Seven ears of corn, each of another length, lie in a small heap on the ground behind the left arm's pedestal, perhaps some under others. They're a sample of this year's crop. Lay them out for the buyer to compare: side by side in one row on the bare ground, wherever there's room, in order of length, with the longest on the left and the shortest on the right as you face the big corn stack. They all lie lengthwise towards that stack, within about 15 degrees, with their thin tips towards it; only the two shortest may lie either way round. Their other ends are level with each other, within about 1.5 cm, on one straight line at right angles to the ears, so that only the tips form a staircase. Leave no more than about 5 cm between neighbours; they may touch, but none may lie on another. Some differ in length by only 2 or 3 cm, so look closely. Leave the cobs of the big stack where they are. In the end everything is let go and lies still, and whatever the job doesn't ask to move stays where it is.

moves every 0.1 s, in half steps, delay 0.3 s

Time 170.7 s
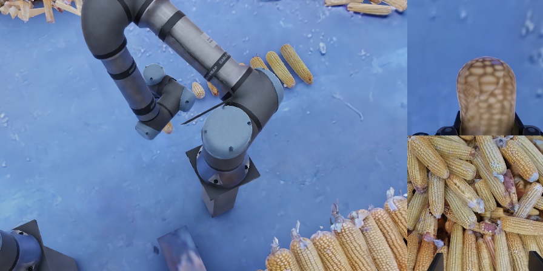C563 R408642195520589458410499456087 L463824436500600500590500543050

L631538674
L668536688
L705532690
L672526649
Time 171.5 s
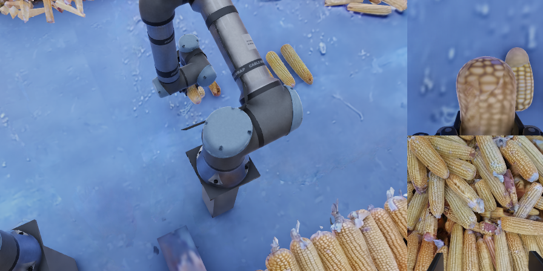C563 R408642195520589458410499456087 L494832477500600500590500543050

L688506579
L658504560
L615504539
L572504522
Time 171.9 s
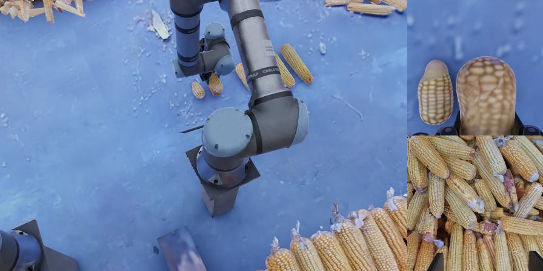C563 R408642195520589458410499456087 L518834492500600500590500543050

L539504511
L519504503
L509504500
L505504498
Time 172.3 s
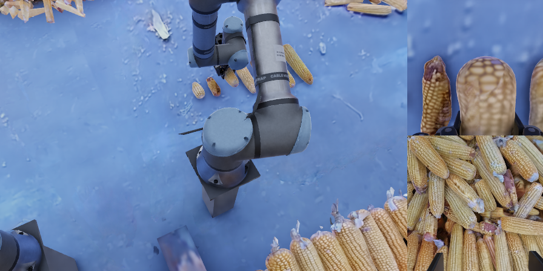C563 R408642195520589458410499456087 L533834498500600500590500543050

L504502497
hold
hold
hold
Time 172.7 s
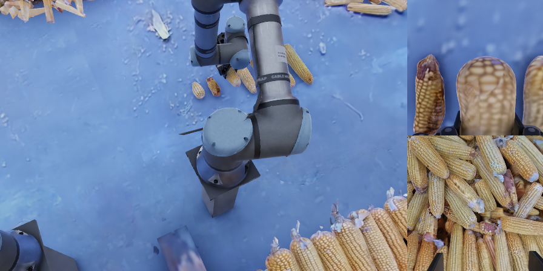C563 R408642195520589458410499456087 L535834498500600500590500543050

hold
L498510499500498500490
L499518497
L498528499502496501490
L497532501502494501490
L497536501
L497536501
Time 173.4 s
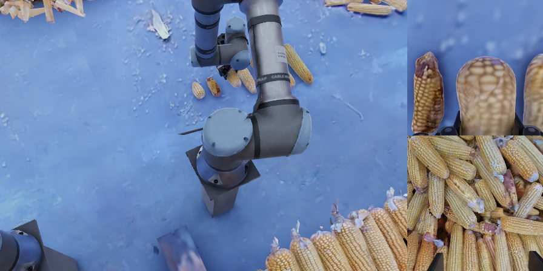C563 R408642195520589458410499456087 L535835498500600499590500544050

L497538501
L498538504
L498538504
L498538504
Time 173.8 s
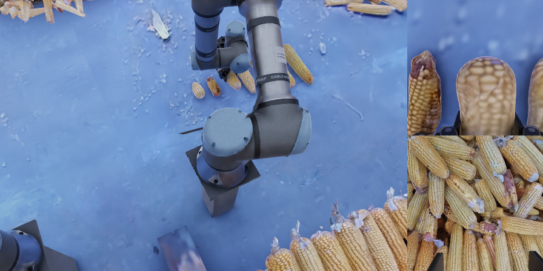C563 R408642195520589458410499456087 L535840497500600500589500545050

L498536504
L498534504
L498526504
L498520504
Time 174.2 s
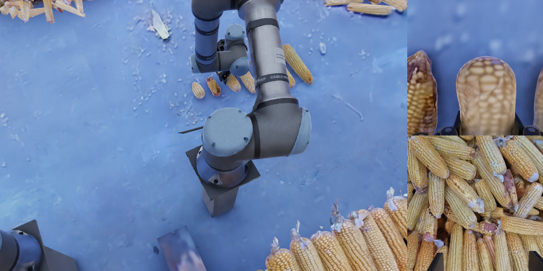C563 R408642195520589458410499456087 L535844497500600500589500546050

L497512501500500500514
L497508501500500500514
L497484501500500500514
L498462504500500500514
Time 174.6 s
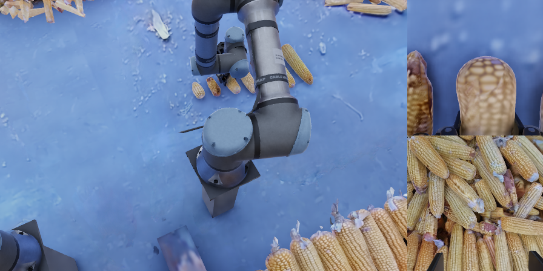C563 R408642195520589458410499456087 L535848498500600500589500546050

L498414504500500500514
L498368504
L498384504
L497410501
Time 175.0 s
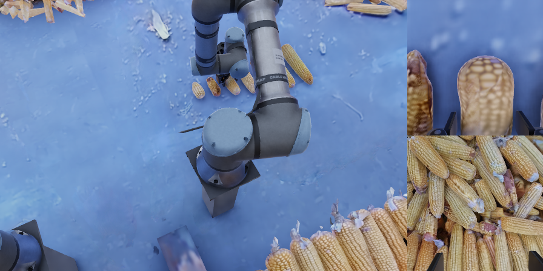C563 R408642195520589458410499456087 L535846497500600499589500546063

L497446501
L497472501
L497484501
L499492502
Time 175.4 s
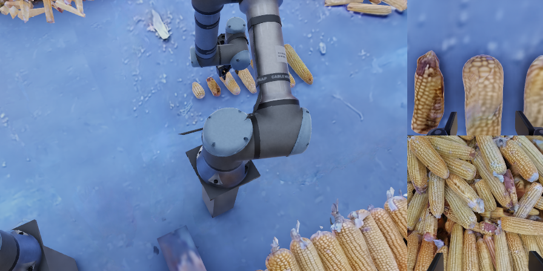C563 R408642195520589458410499456087 L535834498500600499589500546063

L499494502
hold
hold
hold
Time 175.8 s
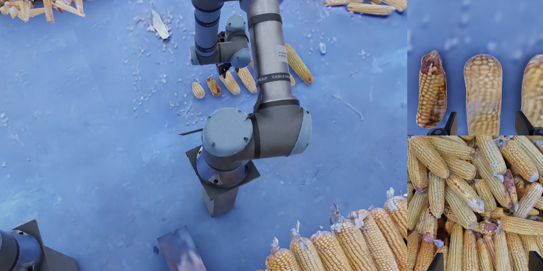C563 R408642195520589458410499456087 L535831498500600499589500546063

hold
hold
L518460491504500500524
L537416483506502501524
L554374476509502500524
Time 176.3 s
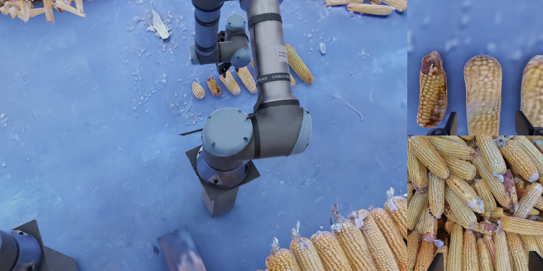C563 R408642195520589458410499456087 L535831498500600500589500546063

L569344469511502501524
L555374474509502500513
L559366471509502500500
L562362470509502500500
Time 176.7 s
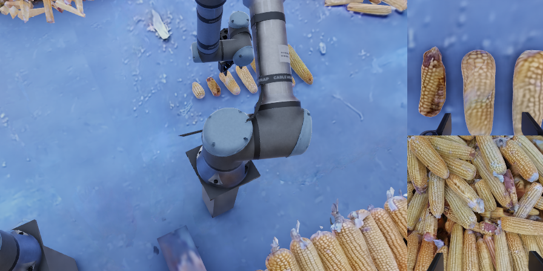C563 R408642195520589458410499456087 L539821496500600502589499545088

L567346468509502500500
L573334465511502501500
L558370473508502502500
L559366471508502502500
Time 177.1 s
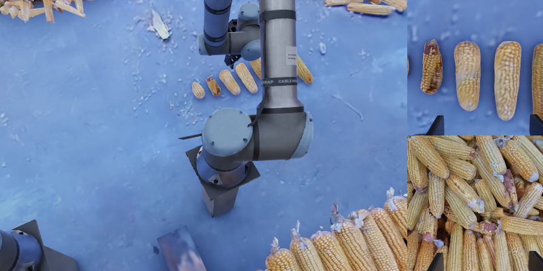C563 R408642195520589458410499456087 L545806493500600506589498545088

L562360470508502502500
L568346467509502500500
L571332464511502501500
L557370470509502500500
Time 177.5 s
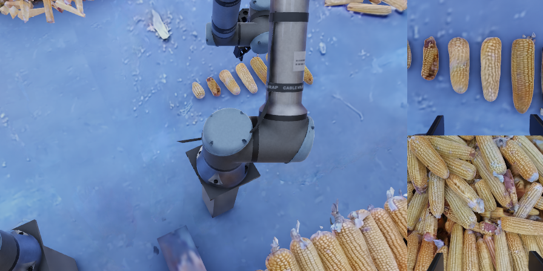C563 R408642195520589458410499456087 L553789490500600509590496544088

L540410477506502501500
L523448485
L512474490
L507488495
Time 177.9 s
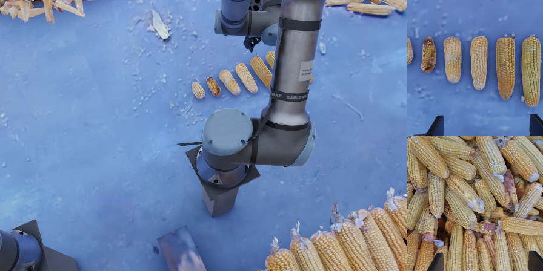C563 R408642195520589458410499456087 L560771486500599513590495543088

L504494497
hold
hold
hold
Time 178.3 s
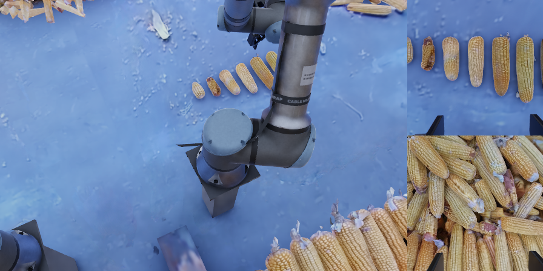C563 R408642195520589458410499456087 L563766485499599514590494542088

hold
hold
hold
hold
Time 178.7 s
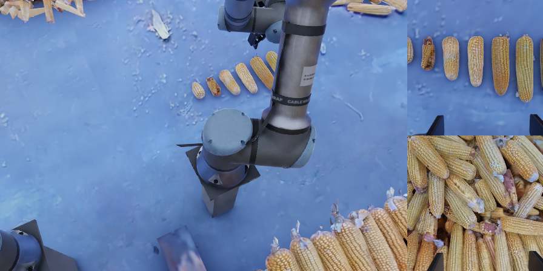C563 R408642195520589458410499456087 L563766485499599514590494542088

hold
hold
hold
hold
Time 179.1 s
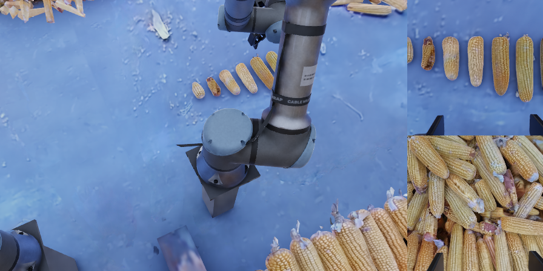C563 R408642195520589458410499456087 L563766485499599514590494542088

hold
hold
hold
hold
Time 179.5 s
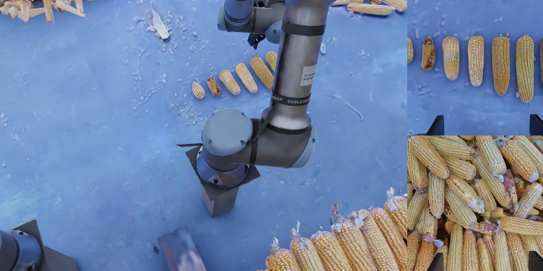C563 R408642195520589458410499456087 L563766485499599514590495542088

done
